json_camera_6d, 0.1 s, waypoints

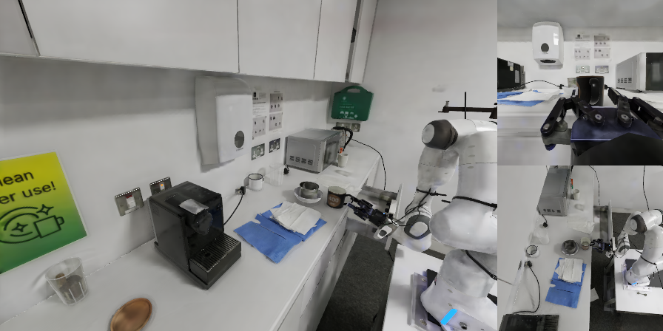R 524 182 1018, -73 -52 44, 64 -28 72, 71. Camera 590, -1 -93 -36
{"arm": {"position": [0.524, 0.182, 1.018], "rotation": [0.251, -0.804, -0.539, 0.637, -0.282, 0.717], "gripper": 0.071}}

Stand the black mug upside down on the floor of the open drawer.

{"arm": {"position": [0.524, 0.182, 1.018], "rotation": [0.252, -0.803, -0.540, 0.633, -0.285, 0.720], "gripper": 0.030}}
